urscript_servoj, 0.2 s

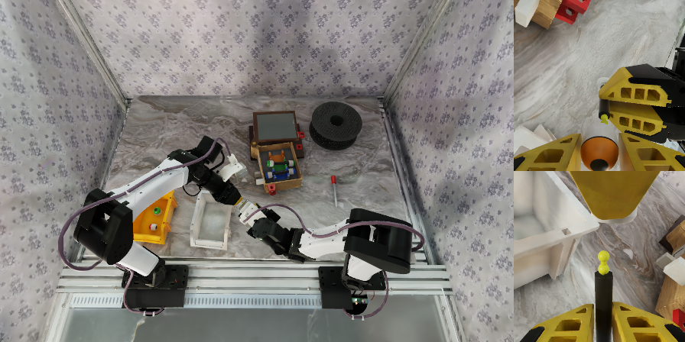R joints 72 90 26 31 34 -4, 200 9 82, 74 49 -46, 66 -66 36, 10. L joints -32 89 62 -47 38 14, 222 55 134, -12 -63 -77, -73 -47 50, 21. Camera -138 -15 952, 49 1 -87, 1 -100 0
servoj([1.2518, 1.5776, 0.4520, 0.5492, 0.5849, -0.0734]) # right
rq_move(229) # right
servoj([-0.5637, 1.5619, 1.0802, -0.8130, 0.6558, 0.2464]) # left
rq_move(197) # left

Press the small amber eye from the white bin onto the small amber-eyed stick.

servoj([1.2518, 1.5776, 0.4520, 0.5492, 0.5862, -0.0734]) # right
rq_move(255) # right
servoj([-0.5637, 1.5611, 1.0793, -0.8100, 0.6724, 0.2483]) # left
rq_move(226) # left
